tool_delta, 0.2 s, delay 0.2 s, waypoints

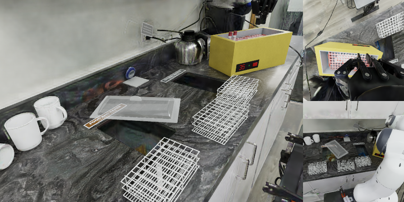R 463 173 953, -1 100 -2, -89 -2 -45, 27. Camera 414, -3 49 87, 100 7 0

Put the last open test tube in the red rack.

R586631512502499500499
